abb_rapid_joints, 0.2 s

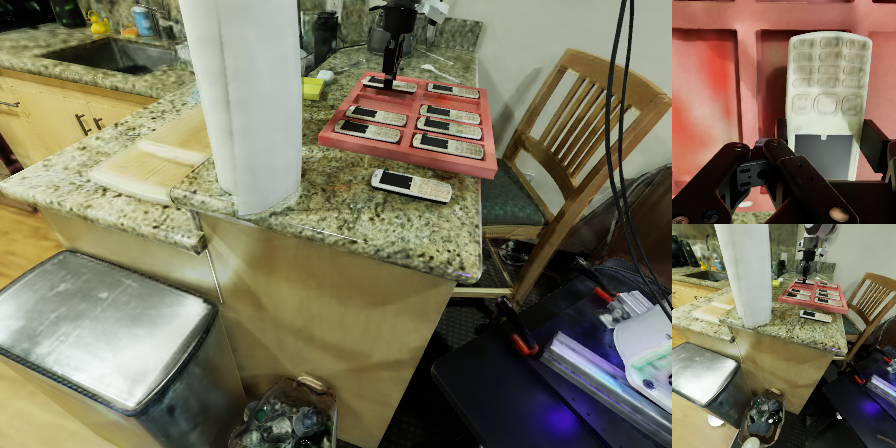R joints 2 37 5 -73 -3 110 -38, 724 72 51, -1 1 -100, -71 71 1, 55. Camera 31 608 335, 64 -38 -66, -46 -88 6
MoveAbsJ [1.8,37.3,5.2,-73.4,-2.7,109.9,-38.4], vmax, fine, tool0;
g_MoveTo 55.3;

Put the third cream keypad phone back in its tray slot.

MoveAbsJ [1.9,40.5,4.8,-69.2,-3.6,109.4,-39.1], vmax, fine, tool0;
g_MoveTo 14.5;
